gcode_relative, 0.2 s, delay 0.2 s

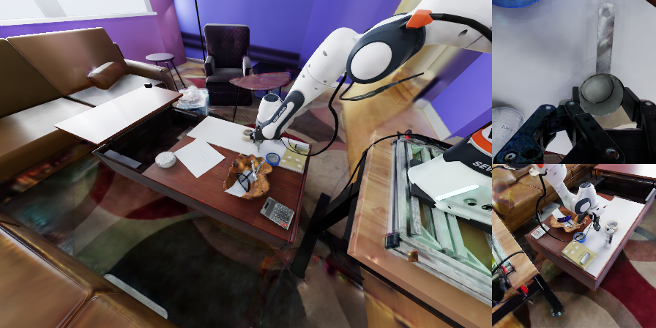R 685 -134 57, 19 -12 -97, 75 66 6, 52. Camera 327 517 686, 37 -54 -76, -80 -60 4

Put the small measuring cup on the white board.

G91 G1 X0.3 Y0.2 Z-5.4 A0.0 B0.0 C0.0 S11.8
